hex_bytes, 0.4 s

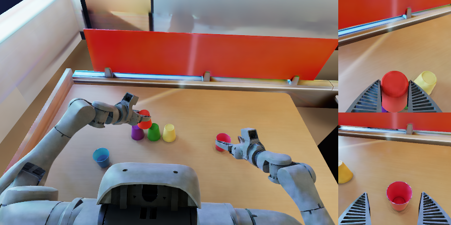R 307 815 573, -20 63 75, 97 2 24, 106. L -104 785 696, 37 70 61, 85 0 -52, 56. Camera 959, 2 74 68, 100 -3 0

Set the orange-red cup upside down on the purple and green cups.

73882389E7EF7F37F219578180A8757F87F77FF945
